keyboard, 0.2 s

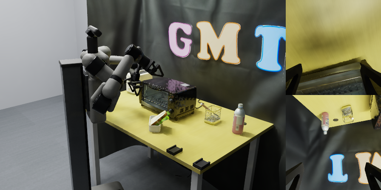R 83 424 1515, 72 63 29, -35 -3 94, 89. L -55 687 1934, 2 100 0, -36 0 93, 89. Camera 851, 0 34 94, 100 0 0

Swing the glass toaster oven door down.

R> d6 f10 w2 i2 j1 x9 L> d2 r3 q2 x11
